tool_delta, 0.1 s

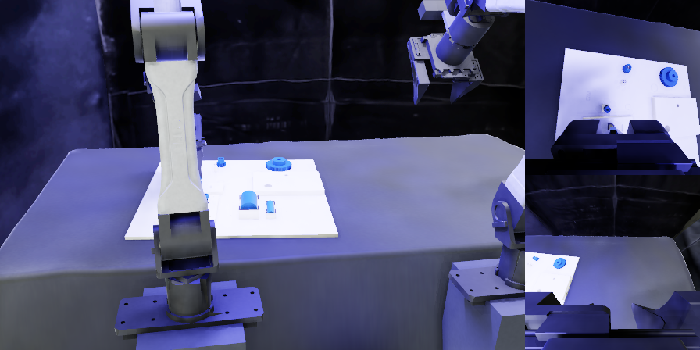R 346 232 966, -10 71 69, 99 1 14, 74. L -141 394 970, 18 86 48, 97 -22 4, 10. Camera 441, 0 38 93, 100 0 0

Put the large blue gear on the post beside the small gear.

R500500500500500500500 L500499501500499499490
